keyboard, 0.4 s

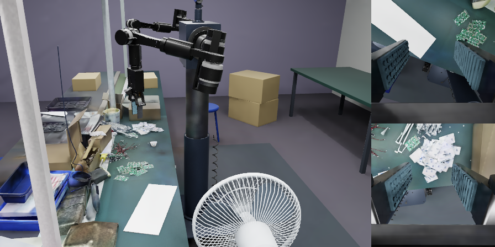R -326 471 2239, -1 100 -1, 3 1 100, 49. L -220 470 1417, 0 100 1, -49 -1 87, 55. Base. Camera 865, 0 34 94, 100 0 0

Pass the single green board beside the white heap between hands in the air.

R> a22 f101 s29 e16 z4 L> a36 f89 w33 q35 z3
